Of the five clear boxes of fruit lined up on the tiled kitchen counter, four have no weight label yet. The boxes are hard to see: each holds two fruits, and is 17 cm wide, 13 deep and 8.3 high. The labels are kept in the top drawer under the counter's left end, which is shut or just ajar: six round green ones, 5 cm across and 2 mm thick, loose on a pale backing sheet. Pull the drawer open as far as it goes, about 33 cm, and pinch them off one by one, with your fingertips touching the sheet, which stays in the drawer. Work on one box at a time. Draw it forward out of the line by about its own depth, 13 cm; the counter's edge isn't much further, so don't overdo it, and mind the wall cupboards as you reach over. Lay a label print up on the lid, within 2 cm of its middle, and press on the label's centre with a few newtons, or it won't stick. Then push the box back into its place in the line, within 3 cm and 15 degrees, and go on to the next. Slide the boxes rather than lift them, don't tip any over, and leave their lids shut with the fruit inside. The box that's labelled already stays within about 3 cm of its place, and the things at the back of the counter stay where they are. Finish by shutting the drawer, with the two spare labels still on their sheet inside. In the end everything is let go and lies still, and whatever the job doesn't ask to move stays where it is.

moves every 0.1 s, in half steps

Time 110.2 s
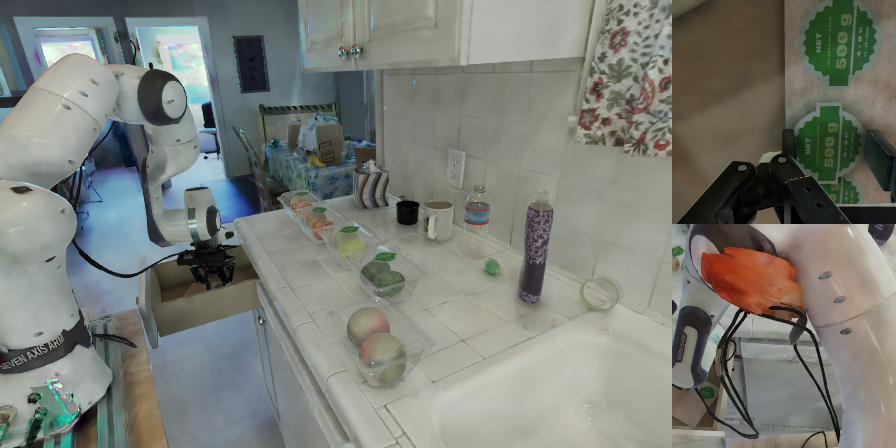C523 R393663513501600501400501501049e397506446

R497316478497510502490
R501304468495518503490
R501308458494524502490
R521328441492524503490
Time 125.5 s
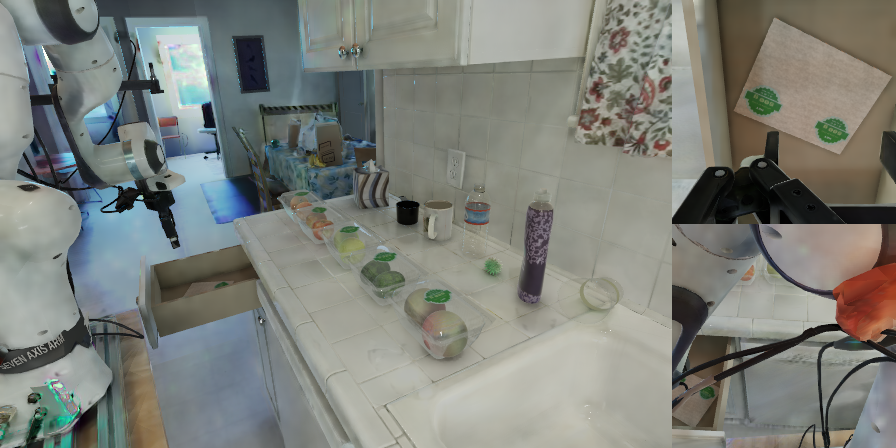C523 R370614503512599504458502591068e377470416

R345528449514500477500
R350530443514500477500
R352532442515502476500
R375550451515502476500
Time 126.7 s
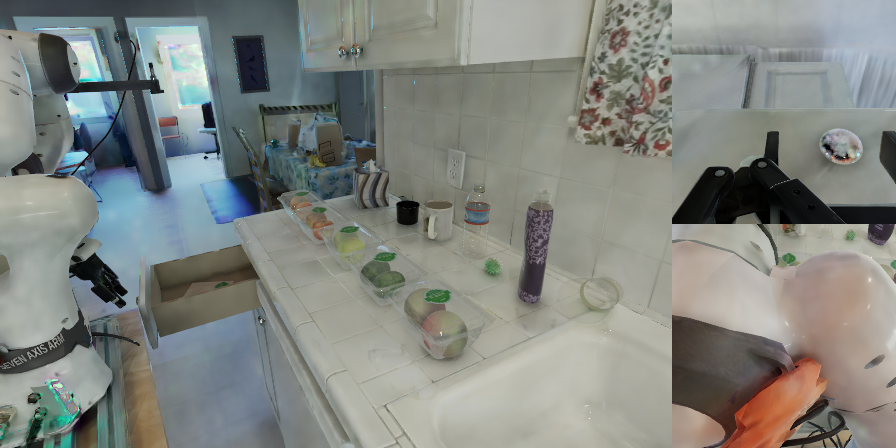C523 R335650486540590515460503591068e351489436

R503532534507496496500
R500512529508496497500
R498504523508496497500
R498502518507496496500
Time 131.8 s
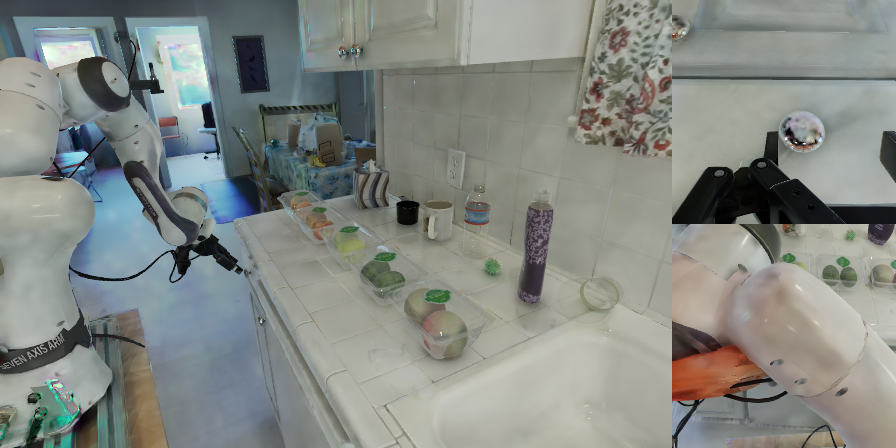C523 R407648528555578528456499590068e366503449

R397386438497506499500
R426404438494506502500
R462440446492504503500
R487468454492504503500
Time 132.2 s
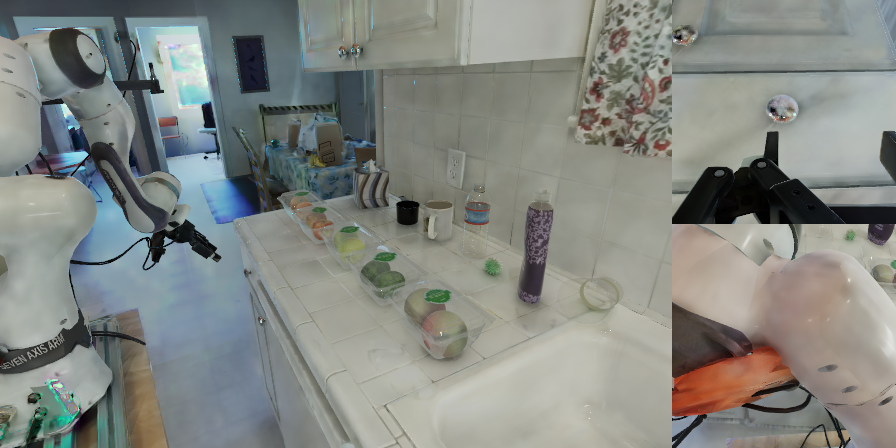C523 R395635525556577529456498590068e361491441

R499486462492504503500
R501494468492504503500
R501494476492504503500
R500494478494502502500
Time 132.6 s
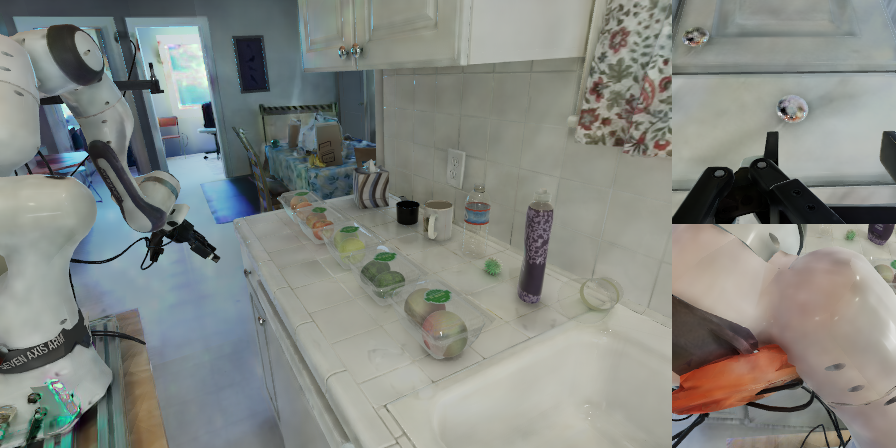C523 R395635523556578527457499590068e362490440

R498492482
R497492488
R497494492
hold
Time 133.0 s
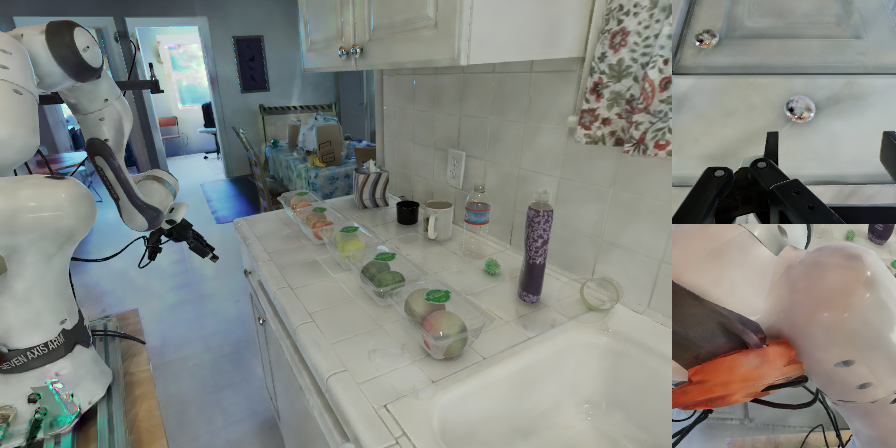C523 R395633520556579526458501591068e363488438

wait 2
R499504503
R499504503
R501504504
R502504503
R502504503
R502504503
R501504504
R501504504
R501504504
R501504504
R501502504
R501502504
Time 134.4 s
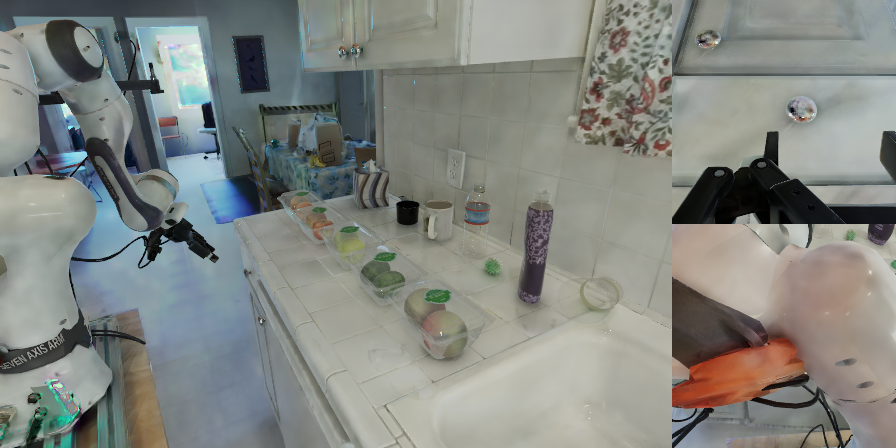C523 R395634520556579525458501591068e363488438

hold
hold
hold
hold
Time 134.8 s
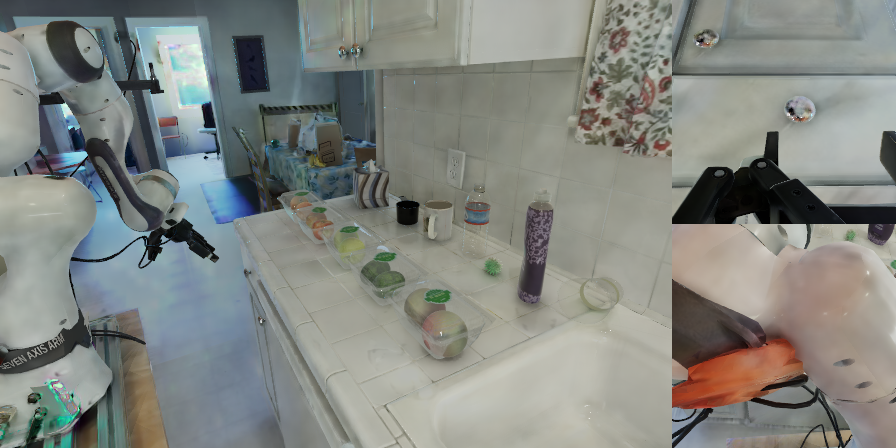C523 R395634521556579526457501591068e363488439

hold
hold
hold
hold
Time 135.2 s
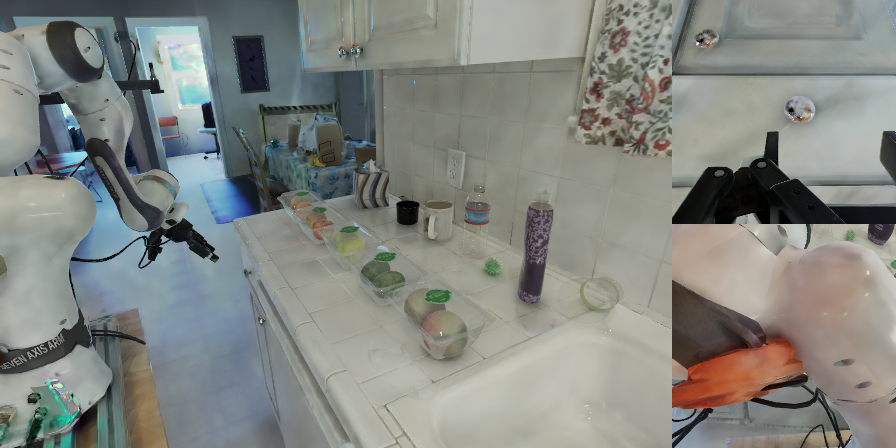C523 R395634521556579526457501591068e363488439

hold
hold
hold
hold
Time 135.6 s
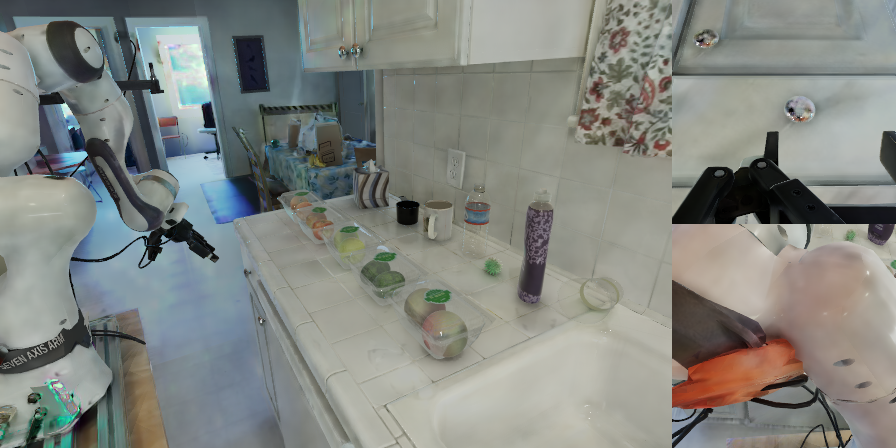C523 R395634521556579526458501591068e363488439

hold
hold
hold
hold
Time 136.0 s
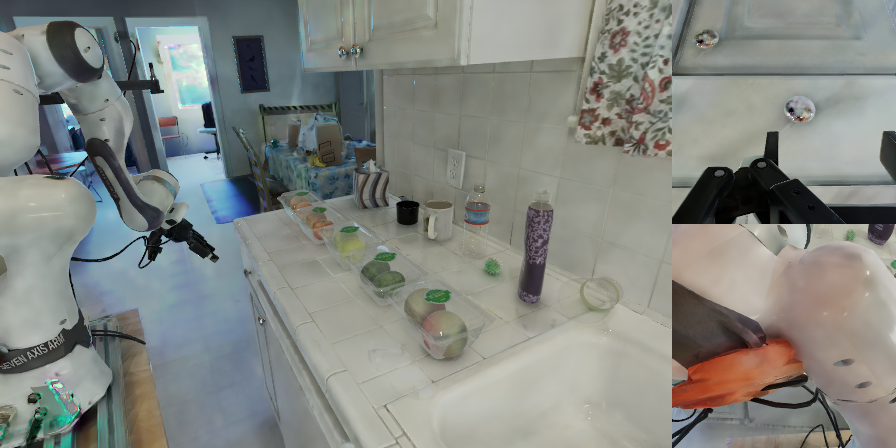C523 R395634521556579526458501591068e363488439

done
